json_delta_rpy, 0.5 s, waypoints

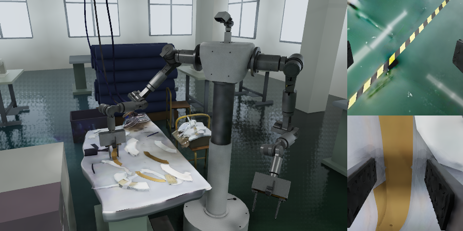R 474 -570 26, 0 0 -100, 80 -60 0, 44. L 538 419 25, 71 -1 -70, 0 -100 1, 94. Base. Head -50 50. Camera 1618 549 877, -81 -47 -34, -50 87 0

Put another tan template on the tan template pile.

{"right": {"position": {"x": 0.2, "y": 0.7, "z": -13.8}, "rotation": {"roll": 0.0, "pitch": 0.0, "yaw": -0.1}}, "left": {"rotation": {"roll": 0.0, "pitch": 0.1, "yaw": -0.1}}}
